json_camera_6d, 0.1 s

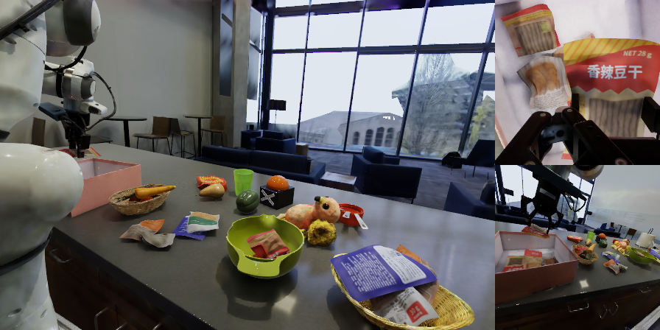R -657 -46 923, -25 92 30, -81 -37 45, 62. Camera 382, 4 -97 -23
{"arm": {"position": [-0.657, -0.046, 0.923], "rotation": [-0.526, 0.129, -0.841, -0.813, -0.367, 0.452], "gripper": 0.062}}

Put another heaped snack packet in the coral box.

{"arm": {"position": [-0.696, -0.036, 0.958], "rotation": [-0.431, 0.166, -0.887, -0.865, -0.355, 0.354], "gripper": 0.061}}
